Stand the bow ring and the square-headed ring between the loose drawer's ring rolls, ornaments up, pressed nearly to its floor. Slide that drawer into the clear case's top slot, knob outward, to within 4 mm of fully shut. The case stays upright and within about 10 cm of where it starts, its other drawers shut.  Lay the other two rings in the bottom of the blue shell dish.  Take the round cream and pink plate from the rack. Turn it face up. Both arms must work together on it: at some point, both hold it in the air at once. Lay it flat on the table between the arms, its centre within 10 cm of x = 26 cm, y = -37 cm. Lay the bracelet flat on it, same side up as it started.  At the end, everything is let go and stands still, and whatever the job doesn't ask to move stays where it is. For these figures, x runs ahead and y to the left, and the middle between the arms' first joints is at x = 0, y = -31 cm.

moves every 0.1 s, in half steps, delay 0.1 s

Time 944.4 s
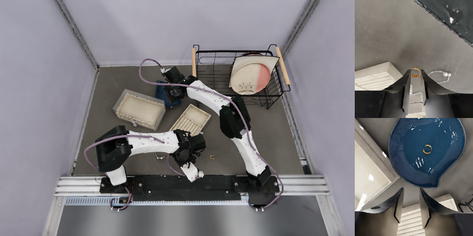C561 R483714396462582542586515548030 L495726321504600497415501447020

R511482394467450509500 L500456494532538506500
R513488390464448509500 L499456501534538504500
R514496386461448508500 L497460508535540506500
R514498383461448508500 L492464512537540504500
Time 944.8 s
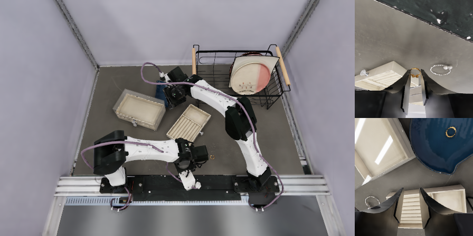C561 R483710383452584524574525562030 L495722317500600509407504463020

R516498382460448510500 L490470515537542507500
R516494379461446511500 L481478515537542507500
R516492379461446511500 L481482518536542510500
R515490377461446511500 L479486519535542508500
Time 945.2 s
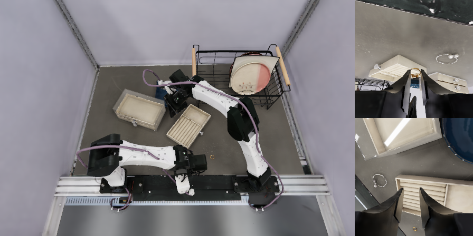C561 R485710370446584501559537571030 L494719317500597523402504482020

R515488375460446513500 L485484519535540506500
R516488373457446512495 L488488519532536503500
R515486369457446512495 L492488518530532503500
R514486365457446512500 L498488518524524500500
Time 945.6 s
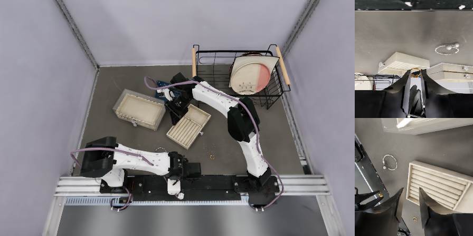C561 R487709359444580478542549576027 L491719317500593536400500500020

R514488365454446512500 L499490517518520499500
R516494370456450511500 L502490514514514498500
R516498379456456508500 L501490513510510496500
R515504404463468504500 L501490510507506496500
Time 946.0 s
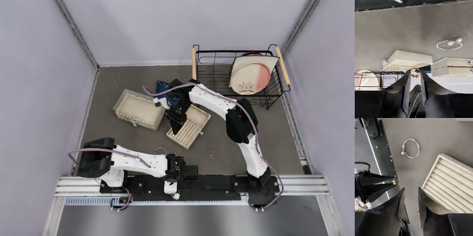C561 R487707344447573457521560577026 L491718318501591541400498508020

R513514414466476502500 L500492508507504496500
R513520425469482499500 L500492508507504496500
R511522430469484499500 L498494507506504497500
R507514442473488500500 L500496506
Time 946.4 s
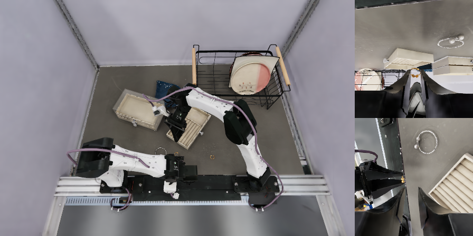C561 R488709335452569446511566574026 L491718319503590544400499510020

R503512448476492500500
R505512452477494499500
R502512455480494499500
R499508457483496502500
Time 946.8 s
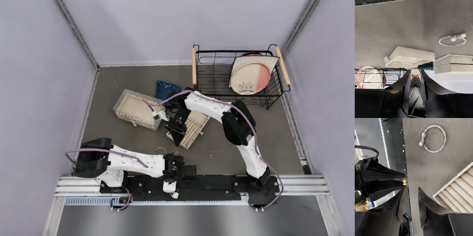C561 R489711332454568442510568572026 L491717320505589544401500511020

R499502463483496502500
R500500465483498502500
R498494469484498504500
R498494469483500502500
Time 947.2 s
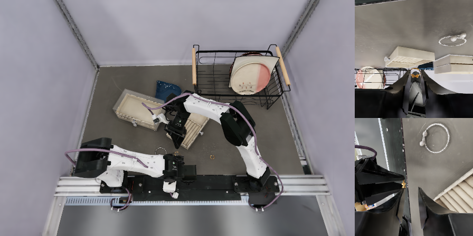C561 R489713330455567442509569572026 L491717320505589544401500511020

R498490469483500502500
R500484470483500502500
R501484472484500501500
R503482470484500501500
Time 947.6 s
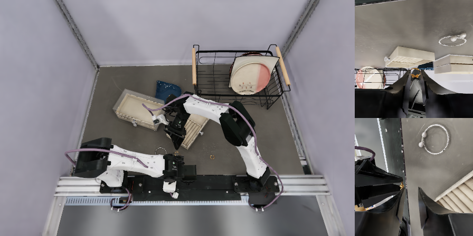C561 R488715329454567442508568572026 L491717320505589544401500511020

R503482470484500501500
R502484473484498501500
R502486482487498501500
R503492489492500500500
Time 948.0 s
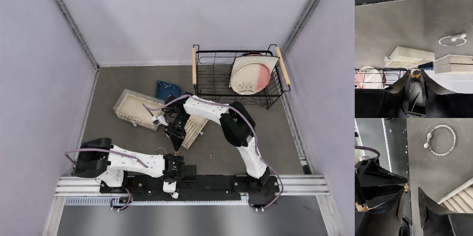C561 R488713327454564439507571570026 L491717320505589544401500511020

R503496494
hold
hold
hold
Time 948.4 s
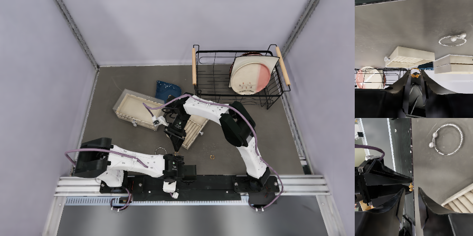C561 R488712326454562437507574567026 L491717320505589544401500511020

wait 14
R500504497501500499495
R499506493501500499495
R500508492
R496506493
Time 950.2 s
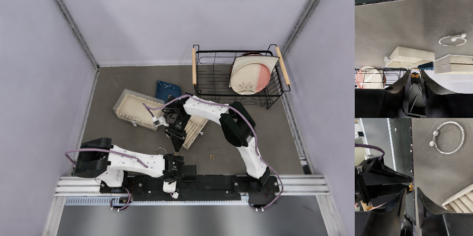C561 R489713325454562436508574567021 L491717320505589544401499511020

R496504496
R494502500
R494500500
R494500500
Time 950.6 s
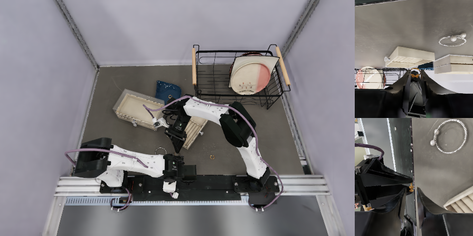C561 R489713324454562436508574566021 L491717320505589544401500511020

R496500501
hold
hold
hold
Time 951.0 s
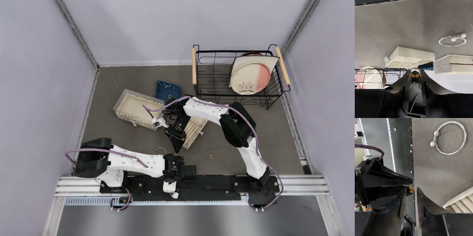C561 R488713324454563437508574567021 L491717319505590544401500511020

hold
hold
hold
R500498500
R500496500
R500496500
R499496499
R499498499
R499500496
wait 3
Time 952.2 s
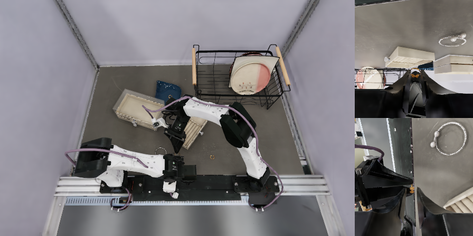C561 R488713324454563437507573568021 L491717319505590544401499511020

hold
hold
hold
hold
hold
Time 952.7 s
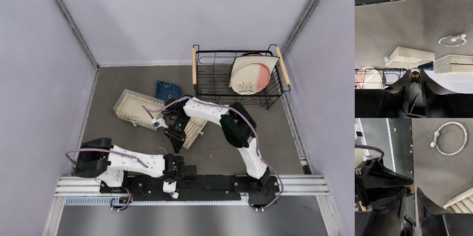C561 R488713324454563437508573568021 L491717319505590544401499511020

R501500501
R500500503
R503500503
R501500501
R501502501
R501504499
R501504499
R501504499
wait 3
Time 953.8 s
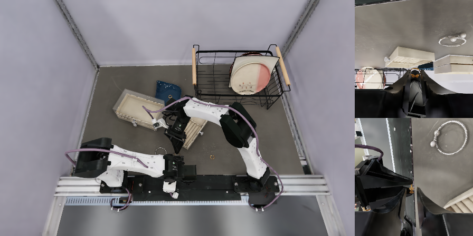C561 R488714324454563437508573568021 L491717319505590544401499511020

R500500500499500501479
R500500500500500500479
R500500500500500500487
R500498500499500501494
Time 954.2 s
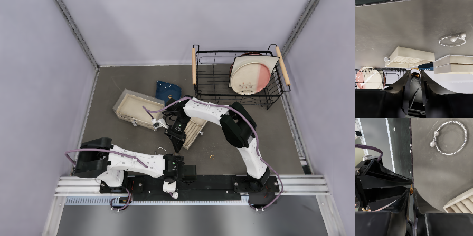C561 R488714324454563437508573568007 L491717319504590544401499511020

R500500500499500501494
R500500500499500499494
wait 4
L500500500500500500518
L500500500500500500518
L500500500500500500515
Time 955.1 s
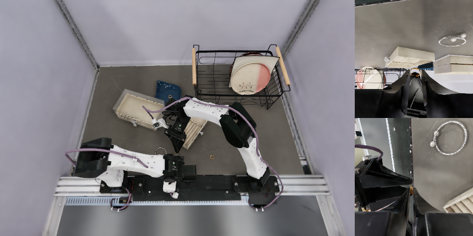C561 R488714324454563437508573568007 L491717319504590544401499511036

hold
hold
hold
hold
L500504494
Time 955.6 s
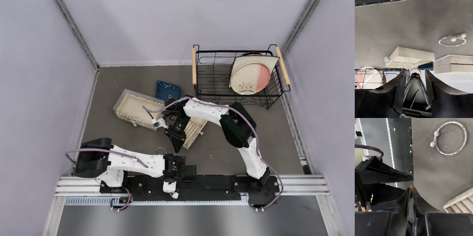C561 R488714324454563437508573568007 L491717319504590544401499511037

L500510489
L498522477
L496530466
L498528466
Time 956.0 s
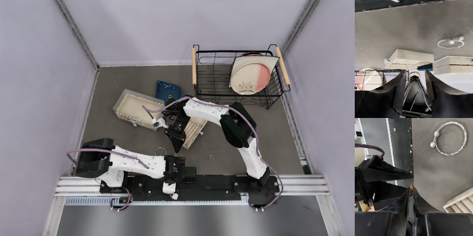C561 R488713324454563437508573568007 L490719318503590544401497512037

L502522473500496494500
R500502503501498501494 L508510485500496492500
R501500507503496503494 L509504492500496492500
R504500516510490505494 L509500495499498493500
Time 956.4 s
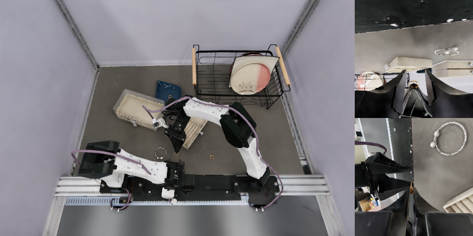C561 R488713324454563437507573568007 L489723314502590544401496511037

R508500523514482506494 L509500498500498494500
R513502532521474508494 L509500498
R520506539527468508494 L509500498
R529508544532462508494 L509500498
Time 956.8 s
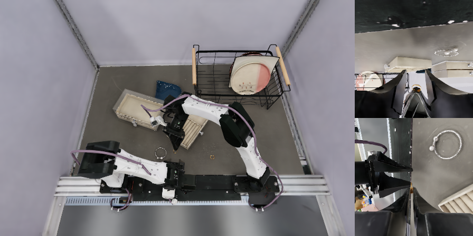C561 R487711327455564438499569572007 L489723314502590544401497510037

R534510548535460508494 L506498497
R536510548537458507494 L504498499
R538512547537456507494
R536514545537454507494
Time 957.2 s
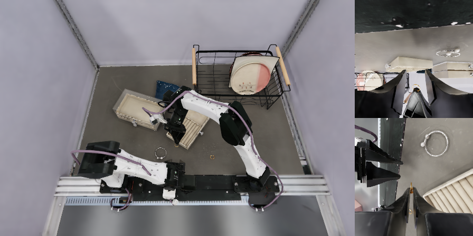C561 R489710334461571442482556581007 L490723314504590544401499510037

R536514545537454507494
R535516547537454507494
R535516547537454507494
R532518549537454507494
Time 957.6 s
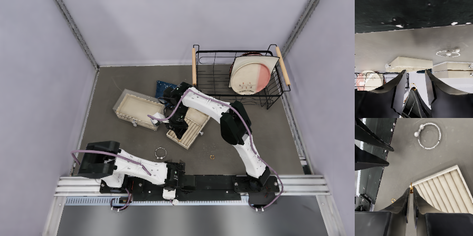C561 R492710339467578447462540583007 L490723314504590544401499510037

R530520554538454509494
R526520558538452509494
R524520562539452510494
R522522565541452511494
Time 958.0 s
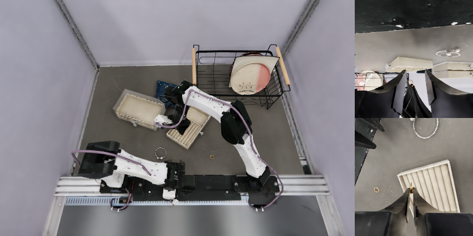C561 R495712346473584454444525579007 L490723314504590544401499510037

R517524566541454511494
R513520553532464508494
R512524546527470505494
R511524539524474505494
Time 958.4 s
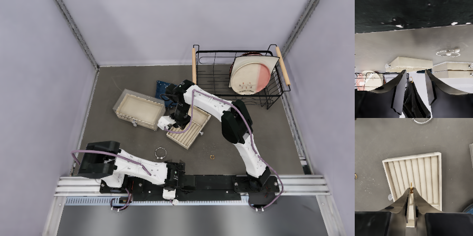C561 R496715353476589462429511570007 L490723314504590544401499510037

R514526536520476504494
R514524530515482502494
R512520527515486502494
R510522523514488501494
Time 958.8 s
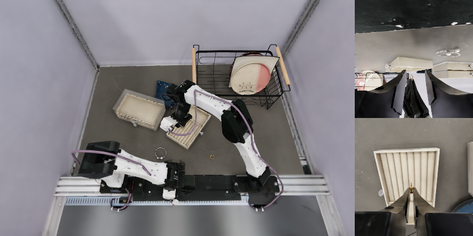C561 R496717357476591466422504563007 L490723314504590544401499510037

R512526519513488499494
R509520519511490500494
R509520516510492499494
R511520515507494499494
